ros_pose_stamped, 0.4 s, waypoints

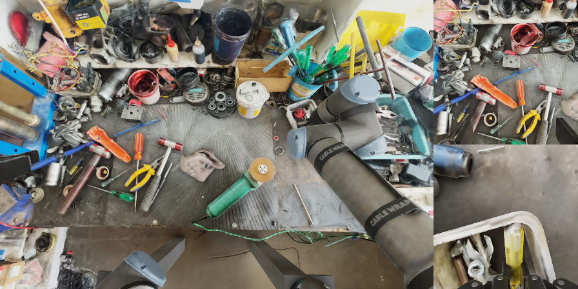R 575 -338 41, 3 3 -100, -8 100 3, 14. L 376 362 428, 49 -1 -87, 0 -100 1, 88. Camera 294 -10 795, 28 1 -96, 2 -100 -1
right_pose: {position: {x: 0.5747, y: -0.3381, z: 0.0405}, orientation: {x: -0.039, y: 0.999, z: 0.017, w: 0.015}}
right_gripper: {position: 0.0139}
left_pose: {position: {x: 0.3764, y: 0.3618, z: 0.4283}, orientation: {x: 0.968, y: 0.000, z: 0.252, w: 0.007}}
left_gripper: {position: 0.0876}

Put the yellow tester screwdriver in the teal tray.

right_pose: {position: {x: 0.5718, y: -0.3393, z: 0.0725}, orientation: {x: -0.039, y: 0.999, z: 0.016, w: 0.025}}
right_gripper: {position: 0.0001}
